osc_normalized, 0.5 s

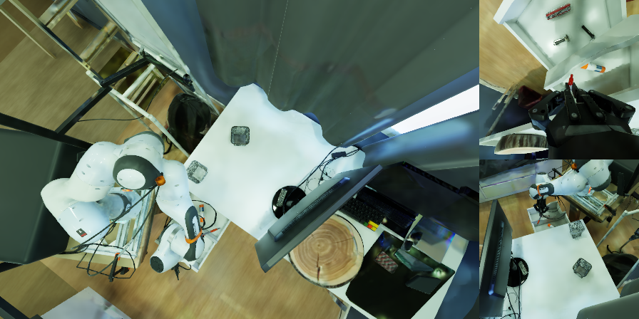R 370 -124 -2, 30 16 -94, -48 88 -1, 12. Camera 543 128 1143, -2 16 -99, 99 13 0

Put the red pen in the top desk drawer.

[0.057, 0.154, -0.277, -0.007, 0.007, -0.010, 0.99]
